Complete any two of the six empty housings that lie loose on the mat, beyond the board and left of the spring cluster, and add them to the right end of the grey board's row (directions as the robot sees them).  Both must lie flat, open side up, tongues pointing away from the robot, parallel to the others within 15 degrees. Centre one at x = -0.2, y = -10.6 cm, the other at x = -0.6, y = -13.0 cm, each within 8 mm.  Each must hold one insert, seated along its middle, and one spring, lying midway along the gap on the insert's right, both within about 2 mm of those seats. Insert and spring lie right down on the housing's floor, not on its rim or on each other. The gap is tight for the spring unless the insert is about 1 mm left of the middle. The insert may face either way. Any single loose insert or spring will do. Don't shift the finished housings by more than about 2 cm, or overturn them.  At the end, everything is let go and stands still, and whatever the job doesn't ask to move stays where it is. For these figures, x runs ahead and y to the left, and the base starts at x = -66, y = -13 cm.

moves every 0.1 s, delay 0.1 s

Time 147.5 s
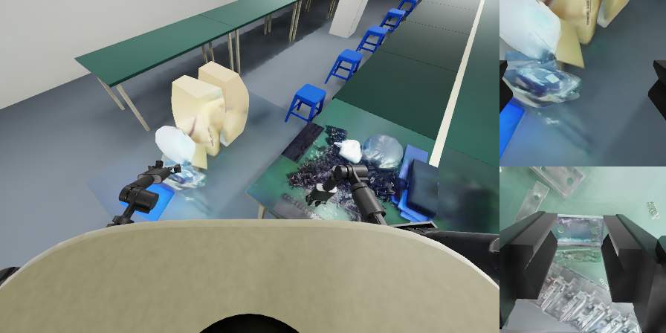C557 R590725332499600500599501487027e605625264 L396685370497565576600503501078e395632235 E500558

R509472485
R509472484
R506485490500524500500
R502497498500547500500
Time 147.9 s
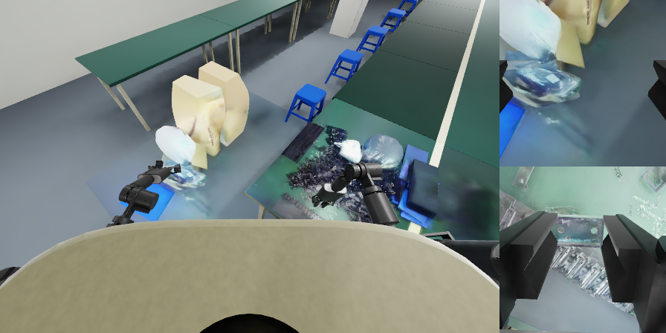C557 R595714326500600500595500470027e607627258 L396685371497565576600503501078e395632235 E500558

R500500500500552500500
R499500499500552500500
R499501499500551500500
R498501499500552500500
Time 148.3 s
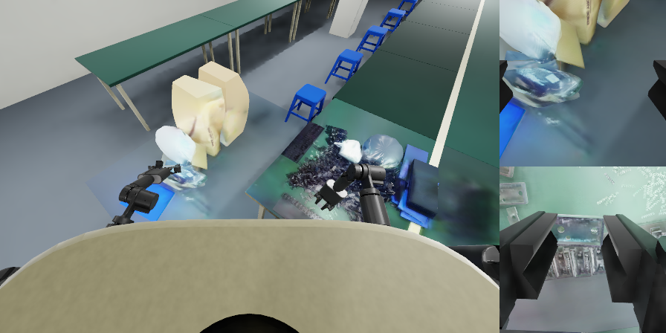C557 R595714326500600500544500410027e595628256 L396685370497565576600503501078e395632235 E500558

R498501499500552501500
R498501499500552501500
R498500499500552500500
R498500500500552500500
